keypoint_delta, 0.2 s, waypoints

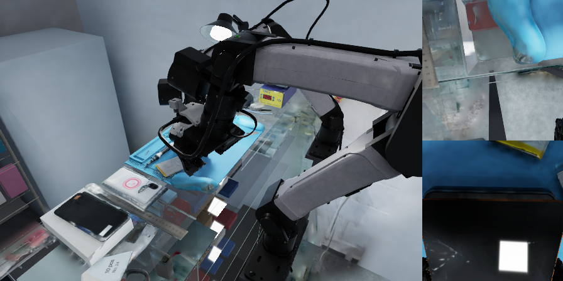R -46 484 683, 2 100 0, -83 1 56, 74. L -15 349 429, -22 96 20, 67 0 74, 93. Camera 514, 0 57 82, 100 0 0

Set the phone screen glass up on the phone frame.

R500504500491501506509500495 L500500500503500504496500497
